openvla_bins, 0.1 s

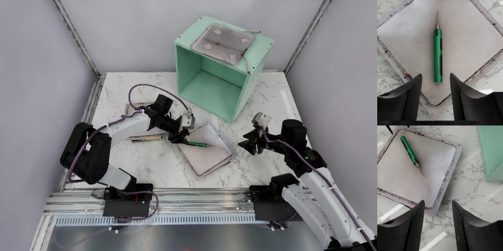R 217 56 758, -74 -24 62, 58 -70 42, 39. L -4 55 827, 81 39 44, -13 85 -51, 40. Camera 838, 0 -51 -86

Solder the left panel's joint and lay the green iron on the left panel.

128 128 128 128 128 128 115 135 131 131 128 128 128 114
